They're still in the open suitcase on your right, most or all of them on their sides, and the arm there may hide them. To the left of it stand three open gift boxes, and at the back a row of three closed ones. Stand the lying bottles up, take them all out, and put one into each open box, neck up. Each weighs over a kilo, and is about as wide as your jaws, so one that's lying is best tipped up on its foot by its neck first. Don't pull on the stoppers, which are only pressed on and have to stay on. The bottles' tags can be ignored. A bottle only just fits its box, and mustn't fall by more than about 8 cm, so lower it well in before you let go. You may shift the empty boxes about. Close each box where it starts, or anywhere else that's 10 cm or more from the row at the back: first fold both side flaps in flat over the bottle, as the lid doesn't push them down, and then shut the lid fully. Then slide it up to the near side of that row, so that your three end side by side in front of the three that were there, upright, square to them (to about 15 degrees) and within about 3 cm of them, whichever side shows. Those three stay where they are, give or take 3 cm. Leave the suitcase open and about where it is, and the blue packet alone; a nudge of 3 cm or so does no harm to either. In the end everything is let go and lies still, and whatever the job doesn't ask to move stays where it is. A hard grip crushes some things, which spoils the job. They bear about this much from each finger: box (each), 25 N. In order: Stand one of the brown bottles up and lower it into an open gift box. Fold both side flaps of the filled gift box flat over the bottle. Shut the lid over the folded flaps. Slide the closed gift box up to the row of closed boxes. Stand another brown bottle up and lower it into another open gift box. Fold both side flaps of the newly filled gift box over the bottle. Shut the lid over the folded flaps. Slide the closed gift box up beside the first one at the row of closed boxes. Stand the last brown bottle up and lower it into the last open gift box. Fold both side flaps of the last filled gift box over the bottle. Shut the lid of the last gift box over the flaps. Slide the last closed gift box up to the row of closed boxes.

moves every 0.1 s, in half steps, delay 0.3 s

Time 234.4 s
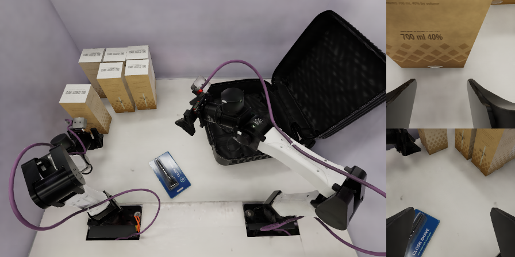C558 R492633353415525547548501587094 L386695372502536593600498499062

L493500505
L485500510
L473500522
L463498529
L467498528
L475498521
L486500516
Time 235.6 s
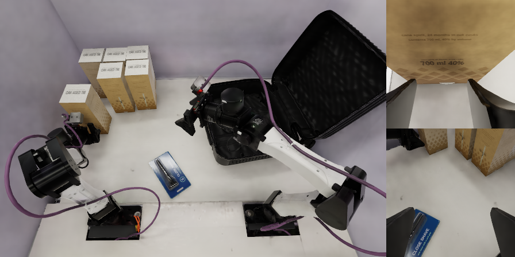C558 R492633353415525547548501587094 L381694378502535593600499498062

L500488591
L498482593506496501500
L496482591506494501500
L495480585506494501500
L494478565506494501500
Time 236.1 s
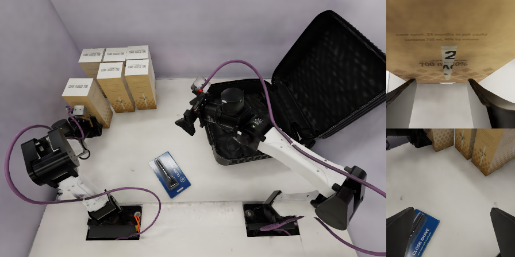C558 R492633353415525547548501587094 L381697389504539592600498496062

L495478557506492501500
L497480553506492501500
L497480555508492501500
L498480549508492501500
L499478542508492501500
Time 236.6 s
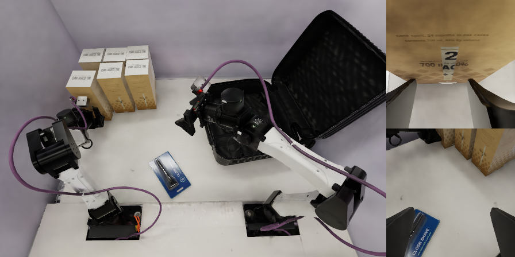C558 R492633353415525547548501587094 L380697400504539592600498496062

L499478538508492501500
L499478540508492501500
L499478542508492501500
L499476542510494501500
L499476542510494501500
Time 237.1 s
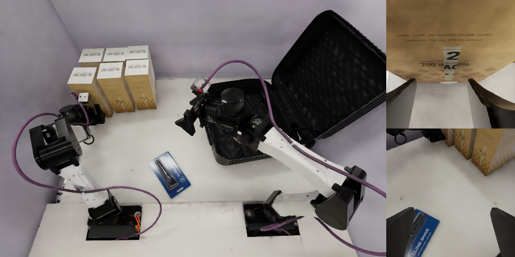C558 R492633353415525547548501587094 L380698405503540592600498498062

L499478536510494501500
L500476530510494503500
L499474526510494503500
L499474524510494503500
L499474524510494503500
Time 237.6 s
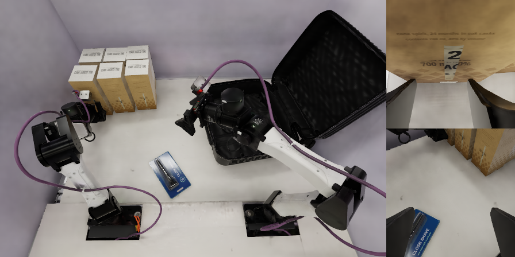C558 R492633353415525547548501587094 L380698408502540592600498499062

L499474524510494503500
L499476522510496503500
L496476519510498503500
L496478513508500503500
L495480511508500503500
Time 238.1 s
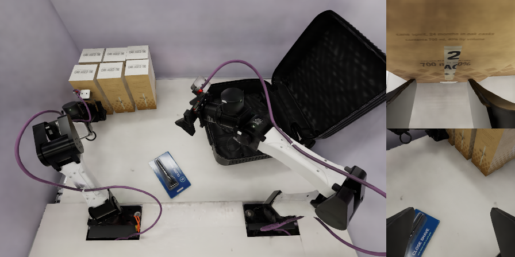C558 R492633353415525547548501587094 L381698409500540592600498500062

L495480509506500503500
L497480508506500503500
L497482506506500503500
L497484504
L497486504
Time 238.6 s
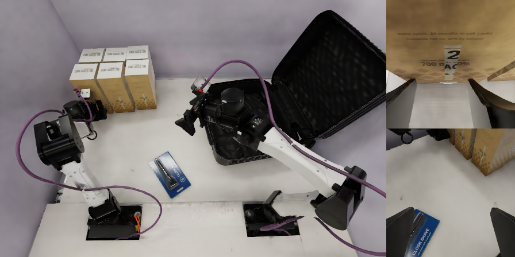C558 R492633353415525547548501587094 L381697410500539592600498501062

L498488502
L498492500
L498494500
L498494500
L498494500
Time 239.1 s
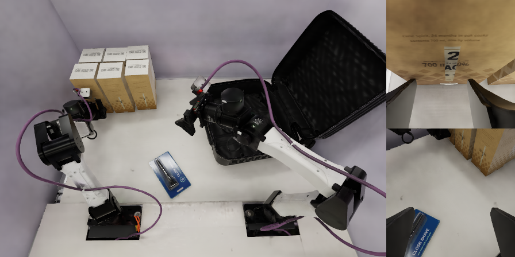C558 R492633353415525547548501587094 L380696411499537593600499501062

L498494500
L498494500
L500494500
L500494500
L498494500
L500494500
L500494500
L500488482
L499482464
L507464432500500500532
L517456401498502498532
L531464379487502494523
L538484370476500489500
L550500371468500486500
L558518369459500481500
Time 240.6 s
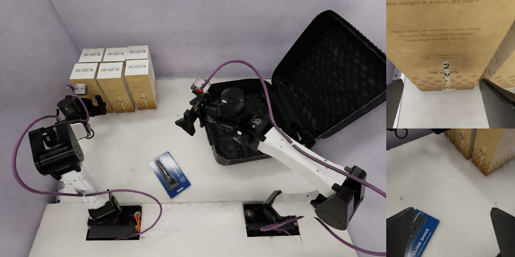C558 R492633353415525547548501587094 L382678407498525597600504501093

L558532369455500480500
L558542371451500478500
L544586402447500477500
L529626432444500475500
L515654460444500475500
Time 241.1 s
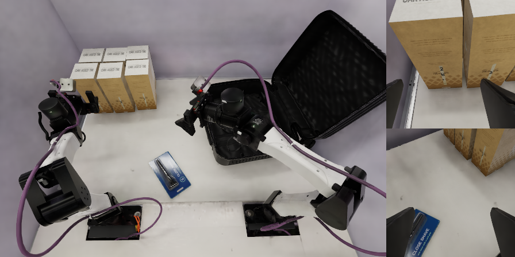C558 R492633353415525547548501587094 L389648390497513599600509502094

L508658471447500477500
L508640471453500480500
L509630473457500481500
L509620473459500483500
L509594475468500486500
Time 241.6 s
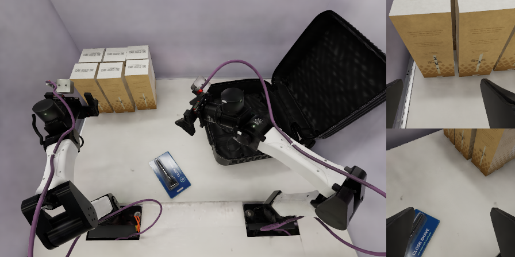C558 R492633353415525547548501587094 L392645383498518598600507501094

L505558479479500491500
L502528486489498493500
L501512492494498497500
L499504494
hold
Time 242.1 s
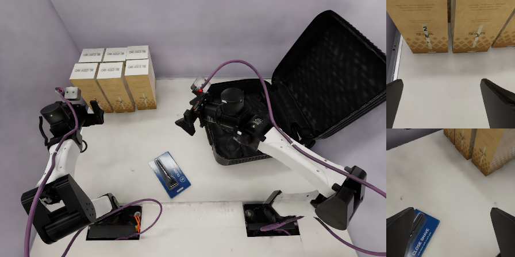C558 R492633353415525547548501587094 L393661380500534594600500500094

L498496498
L496494501
L498492500
L498492500
L498492500
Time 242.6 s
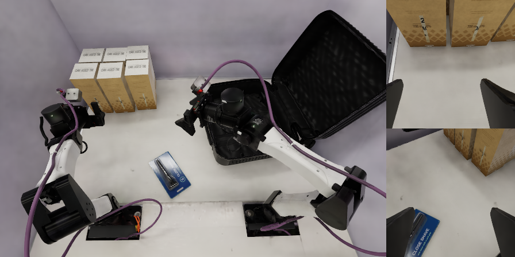C558 R492633353415525547548501587094 L394663379500537593600499500094

L498494502
L498494502
L498496502
L498496502
L498496502
L498496502
L498496502
L500496502
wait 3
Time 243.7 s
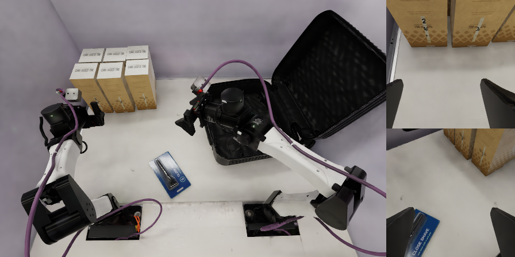C558 R492633353415525547548501587094 L393663379500537593600499501094

hold
hold
hold
hold
hold
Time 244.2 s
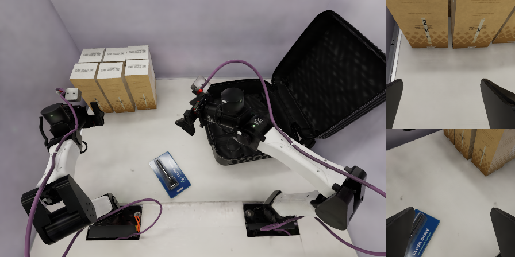C558 R492633353415525547548501587094 L393662379499536593600499501094

done
